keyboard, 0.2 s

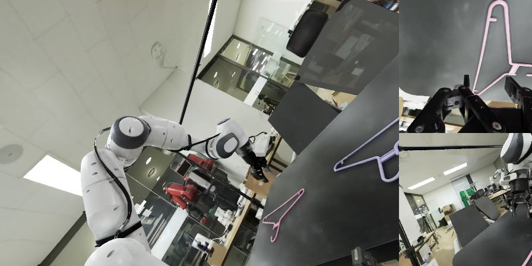R 287 201 936, -19 87 45, -89 5 -46, 58. Camera 353, 30 -19 93, 53 85 0

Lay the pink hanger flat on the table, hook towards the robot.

> x1
